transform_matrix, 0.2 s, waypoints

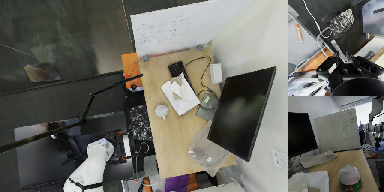R 232 -447 -48, 31 29 -90, 46 79 41, 35. Camera 401 348 1142, 0 4 -100, 99 -17 -1
matrix: -0.833 0.457 0.313 0.232 0.542 0.788 0.293 -0.447 -0.113 0.414 -0.903 -0.048; gripper: 0.035

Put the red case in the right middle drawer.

matrix: -0.832 0.477 0.283 0.275 0.552 0.763 0.336 -0.373 -0.055 0.436 -0.898 0.002; gripper: 0.040
